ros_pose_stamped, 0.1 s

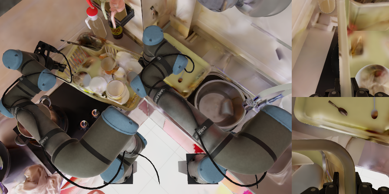R 464 36 277, 0 0 -100, -45 -90 0, 25. L 509 497 278, 38 -18 -91, -44 -90 0, 18. Camera 32 32 1218, 30 4 -95, 0 -100 -4
right_pose: {position: {x: 0.4644, y: 0.0362, z: 0.2771}, orientation: {x: -0.973, y: 0.229, z: 0.002, w: 0.000}}
right_gripper: {position: 0.0245}
left_pose: {position: {x: 0.5085, y: 0.4972, z: 0.2784}, orientation: {x: 0.952, y: -0.219, z: 0.209, w: 0.048}}
left_gripper: {position: 0.0184}

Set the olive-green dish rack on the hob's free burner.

right_pose: {position: {x: 0.4692, y: 0.0474, z: 0.2749}, orientation: {x: -0.975, y: 0.223, z: 0.002, w: 0.000}}
right_gripper: {position: 0.0000}
left_pose: {position: {x: 0.5111, y: 0.5074, z: 0.2752}, orientation: {x: 0.952, y: -0.218, z: 0.207, w: 0.050}}
left_gripper: {position: 0.0004}
